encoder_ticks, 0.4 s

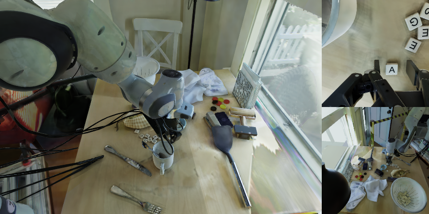R joints 1 41 5 -110 -9 150 14, 607 76 18, -1 0 -100, 0 100 0, 45. Camera 322 -356 694, 36 64 -68, 86 -51 -2
2065,2512,2104,796,1951,3755,2204,45

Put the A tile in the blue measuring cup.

2063,2529,2106,817,1951,3753,2193,45
